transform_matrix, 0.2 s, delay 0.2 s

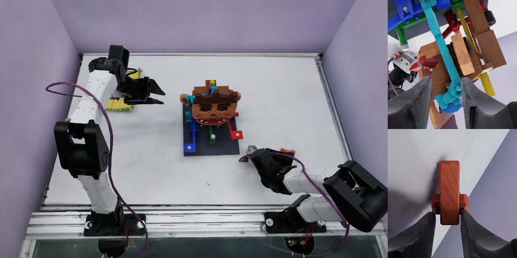R 229 -321 26, 72 -45 -53, 54 -12 83, 23. L 387 155 194, 21 -51 -84, 94 -13 31, 29. Camera -164 54 954, 49 -2 -87, -2 -100 1
right matrix: 0.439 0.538 0.720 0.229 0.886 -0.125 -0.447 -0.321 -0.151 0.834 -0.531 0.026; gripper: 0.023
left matrix: 0.269 0.941 0.206 0.387 0.853 -0.132 -0.506 0.155 -0.448 0.312 -0.838 0.194; gripper: 0.029

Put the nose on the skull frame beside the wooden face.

right matrix: 0.445 0.542 0.713 0.227 0.880 -0.117 -0.460 -0.323 -0.166 0.832 -0.529 0.036; gripper: 0.000
left matrix: 0.269 0.940 0.208 0.387 0.853 -0.132 -0.505 0.155 -0.447 0.313 -0.838 0.194
